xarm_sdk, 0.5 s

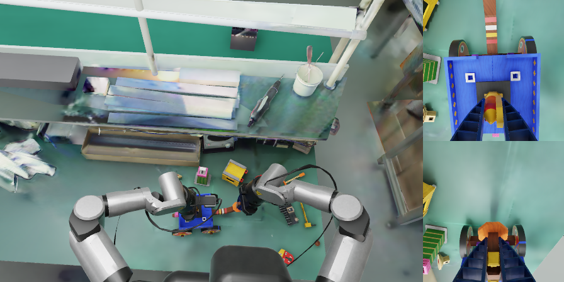R 374 -65 150, -4 25 -97, -99 -15 0, 14. L 347 111 153, 5 -25 -97, -99 -13 -2, 21. Camera 57 56 1356, 45 1 -89, 6 -100 2
right.set_servo_cartesian([373.7, -65.0, 150.2, 179.9, 14.5, -81.4])
right.set_gripper_position(117)
left.set_servo_cartesian([347.4, 111.5, 152.5, -178.8, -14.9, -82.7])
left.set_gripper_position(176)

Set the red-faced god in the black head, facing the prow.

right.set_servo_cartesian([373.5, -65.1, 150.1, 179.9, 14.5, -81.4])
right.set_gripper_position(54)
left.set_servo_cartesian([347.4, 111.5, 145.7, -178.8, -15.2, -83.3])
left.set_gripper_position(63)
